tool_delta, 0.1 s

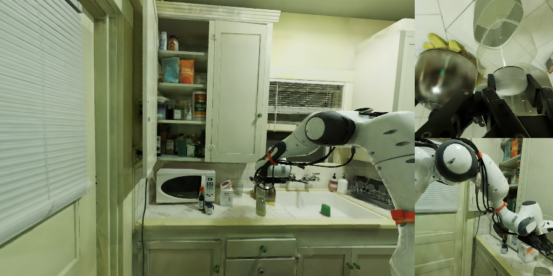R 400 375 949, -2 85 52, -100 0 -4, 40. Camera 585, 0 5 100, 100 -3 0

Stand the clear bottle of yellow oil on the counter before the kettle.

R500501500500501501460
